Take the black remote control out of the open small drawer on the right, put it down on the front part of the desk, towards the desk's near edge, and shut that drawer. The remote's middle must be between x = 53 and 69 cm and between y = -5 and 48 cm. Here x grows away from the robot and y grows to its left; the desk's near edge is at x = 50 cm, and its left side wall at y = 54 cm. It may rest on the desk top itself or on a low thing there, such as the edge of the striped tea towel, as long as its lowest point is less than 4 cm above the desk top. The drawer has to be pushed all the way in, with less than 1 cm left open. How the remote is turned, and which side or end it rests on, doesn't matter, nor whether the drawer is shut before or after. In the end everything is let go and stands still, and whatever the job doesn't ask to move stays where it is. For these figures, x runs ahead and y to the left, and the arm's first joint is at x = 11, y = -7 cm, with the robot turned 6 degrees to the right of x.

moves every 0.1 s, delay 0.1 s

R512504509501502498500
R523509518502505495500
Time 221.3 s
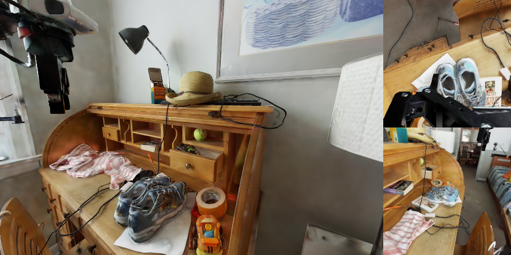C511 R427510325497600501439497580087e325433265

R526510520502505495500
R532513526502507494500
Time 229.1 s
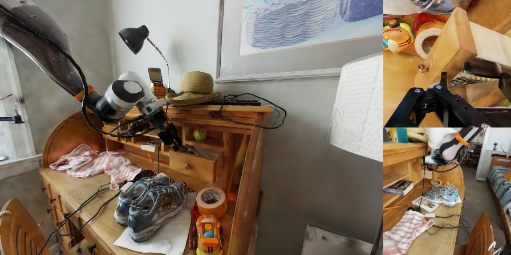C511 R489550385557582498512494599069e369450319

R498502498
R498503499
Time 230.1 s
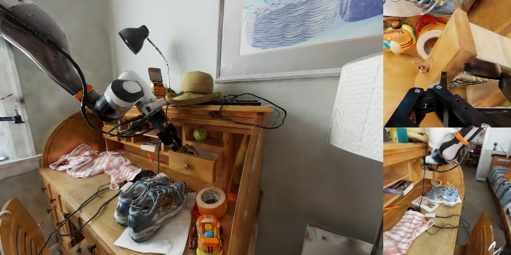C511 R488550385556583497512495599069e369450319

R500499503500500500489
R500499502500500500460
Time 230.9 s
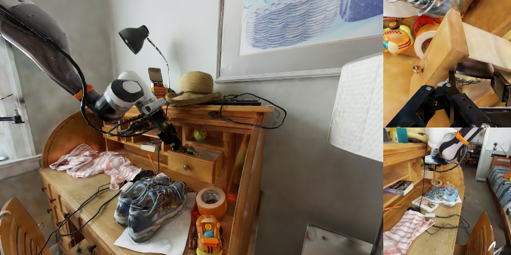C511 R488550386556583499511494599051e368450319

R501500498
R501500498
R501500498
R501499497500497496490
R501497496500493493490
R499494494501490491490
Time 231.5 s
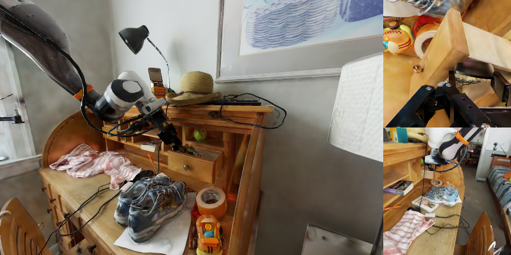C511 R488550386557582498511494599051e368450319

R497490491503488490490
R494483486507494492490
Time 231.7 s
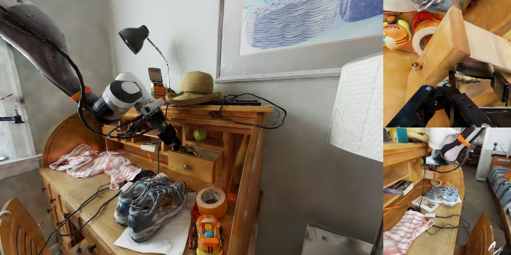C511 R488550386559581500507495600051e368450319

R491477482509500494490
R486468475507502494490
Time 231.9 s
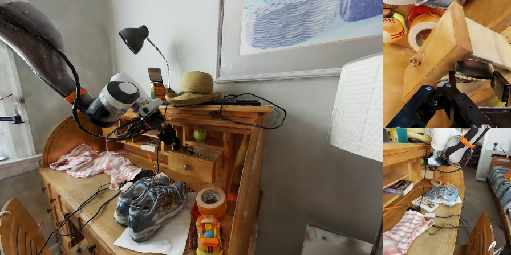C511 R488548385563577505502492600051e366448318

R482462471504501494490
R475455465501496495490
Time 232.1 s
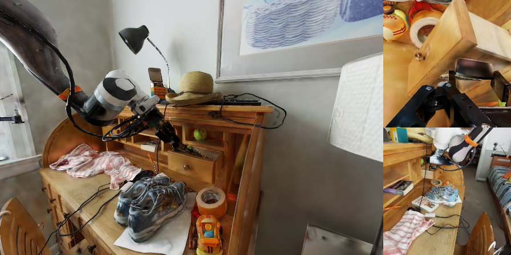C511 R487544382565575506503490599051e364446315

R469451462499491496490
R468460466499490497490
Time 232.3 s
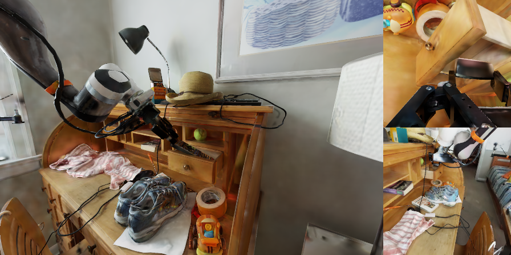C511 R485538378567574506502490599051e361442310

R469471473499490498490
R472481481499491499490
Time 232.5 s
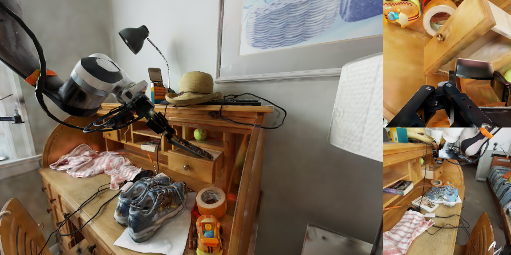C511 R483534373568573508499491600051e358439305

R477488489499491499490
R481491494499492499490
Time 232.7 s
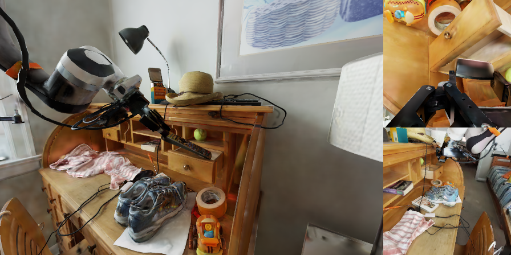C511 R479530368568573509495491600050e355436297

R485491497500493499490
R487489499500493498490
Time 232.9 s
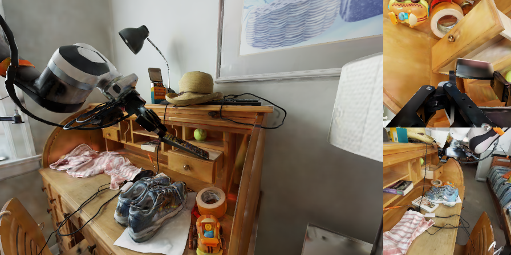C511 R477530366567573510494492599050e354435294

R488488500500493498490
R489487501500493497490
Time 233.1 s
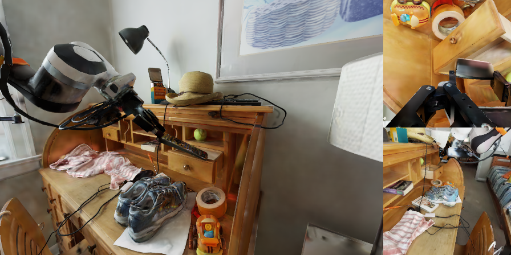C511 R475530365567573511492493599050e354434293

R492487502501493497490
R494487504501494497490
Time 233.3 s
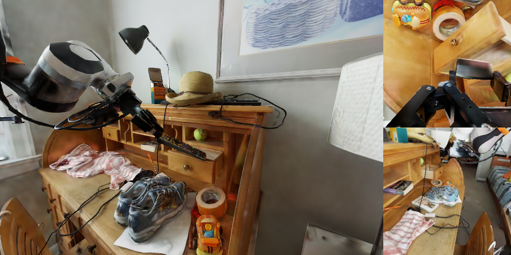C511 R474530364567573511491493599050e353434291

R496488505501495498490
R497488507501495498490
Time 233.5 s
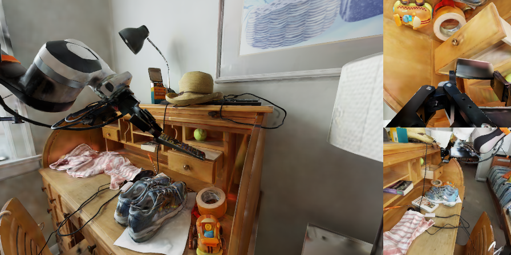C511 R473530363567573511490493599050e352434290

R498489508501495497490
R499489508501496497490
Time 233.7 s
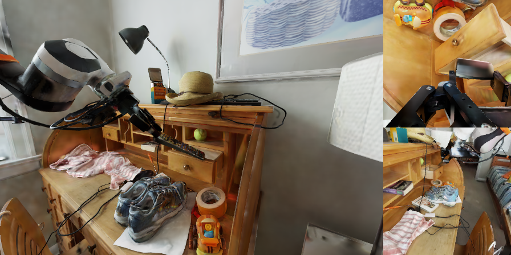C511 R473529363567573512490494599050e352434289

R499489508502496497490
R499490508502497498490
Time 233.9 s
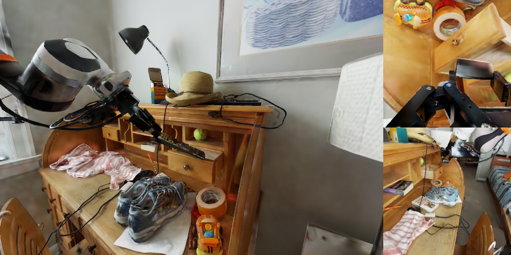C511 R473529363567573512489494599050e352433289

R499492508502497499490
R499496506
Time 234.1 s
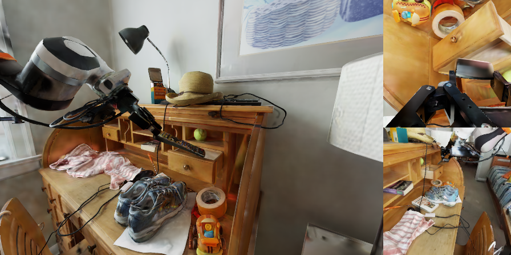C511 R473527364568572513488494599050e352433288

R500499504
R501501502
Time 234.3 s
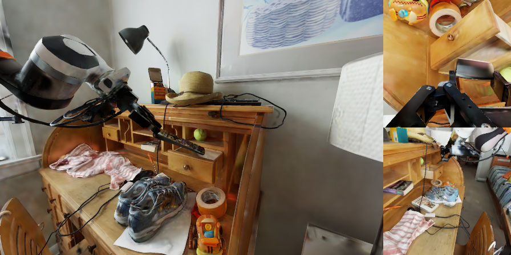C511 R473526365568572514487493599050e352433288

R501502501
R501502500
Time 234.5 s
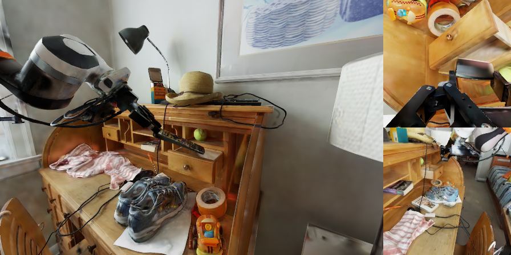C511 R473526365568572515486492599050e352433288

R501502500
R501502500
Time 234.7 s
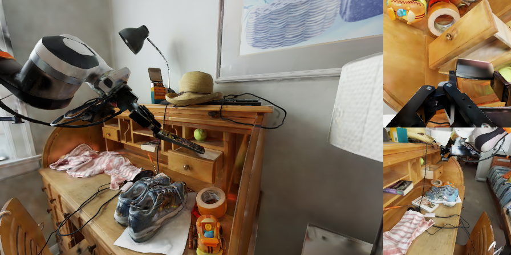C511 R473526365568572515486492599050e352433288

R501502500
R501502500
R501502500
R501502500
hold
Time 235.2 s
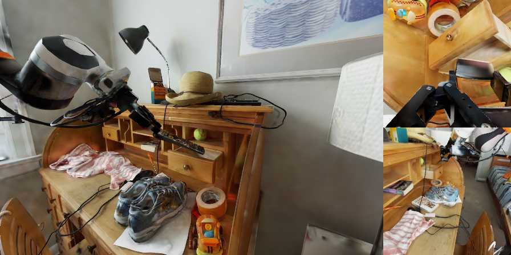C511 R473526365568572515486493599050e352433288

hold
hold
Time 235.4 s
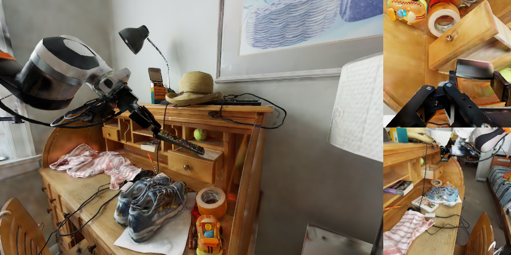C511 R473527365568572515485493599050e352433288

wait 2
R487503501
R473507504
R460510505
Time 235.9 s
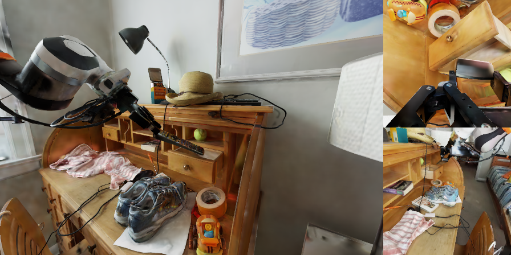C511 R473527365568572515485493599050e352433288

R450510506
R446508503
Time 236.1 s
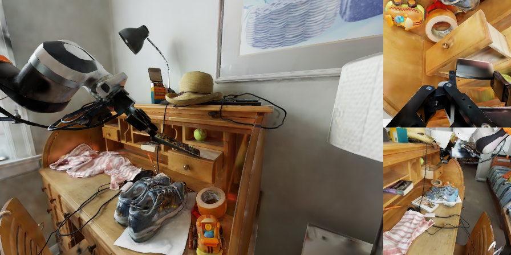C511 R467530368567573516484493598050e351433288

R444506500500503499490
R453504497500503499490
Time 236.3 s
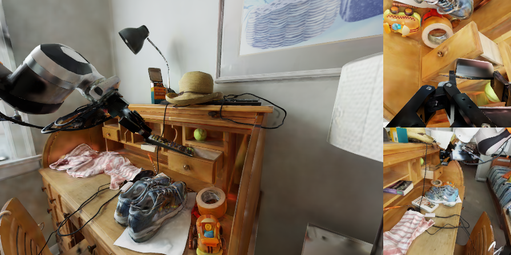C511 R463532369567573517484492598050e350433287

R453505496500503498490
R452506496500503498490
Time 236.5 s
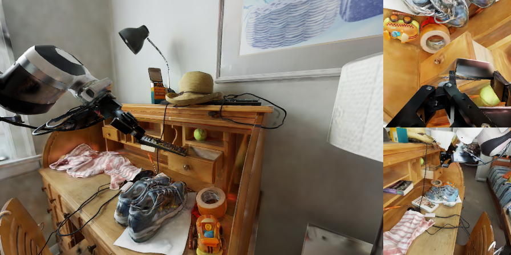C511 R454533370566573517484492598050e348432283

R449508497499503498490
R457506497499503498490
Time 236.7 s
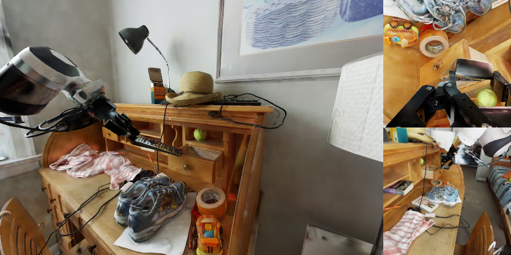C511 R448535371566573517484492598050e346432281

R456506497499503498490
R455506497500503497490
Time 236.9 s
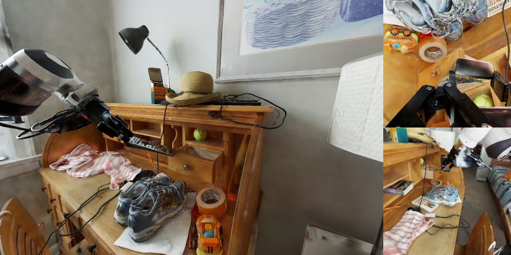C511 R442537372566573517484492598050e344432279

R451507498500503497490
R459504497500502497490
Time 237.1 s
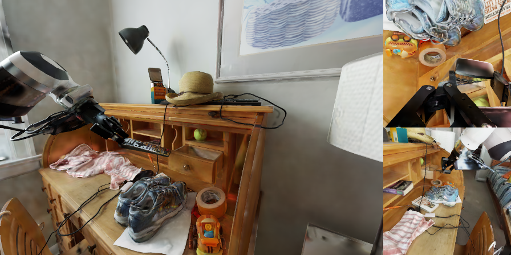C511 R436539373565574517484492598050e343431278

R460503497500502496490
R461502498500502495490
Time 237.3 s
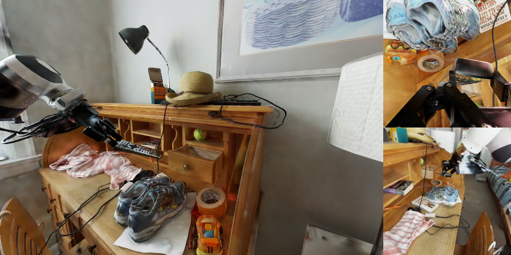C511 R429541374565574517484492598050e342431277

R457503499500502495490
R464501499500502495490
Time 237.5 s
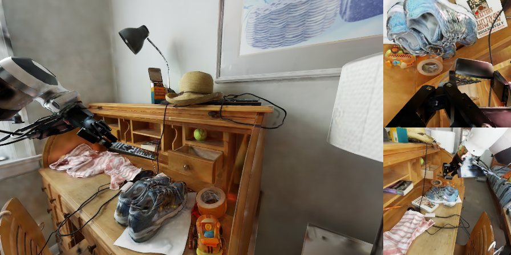C511 R425542374565574517484492598050e341431276

R464502500500502494490
R464503500500502494490
